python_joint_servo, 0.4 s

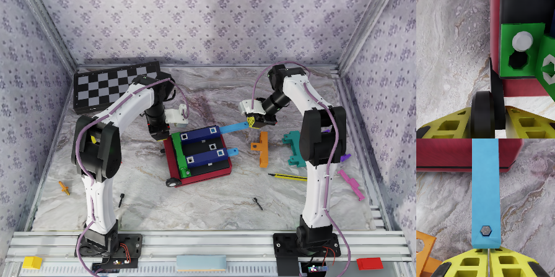R joints 8 126 105 -72 -34 -98, 397 -154 85, -12 54 -83, 97 25 3, 0. L joints -23 116 97 -70 0 54, 361 164 85, 0 1 -100, -97 -25 0, 22. Camera -170 -2 953, 50 0 -86, 0 -100 0
right.servo_j([0.141, 2.194, 1.828, -1.252, -0.589, -1.712])
right.gripper.move(0.000)
left.servo_j([-0.397, 2.031, 1.690, -1.226, -0.002, 0.946])
left.gripper.move(0.022)

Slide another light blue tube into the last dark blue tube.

right.servo_j([0.184, 2.183, 1.803, -1.218, -0.594, -1.661])
left.servo_j([-0.400, 2.020, 1.670, -1.207, 0.005, 0.955])
left.gripper.move(0.006)
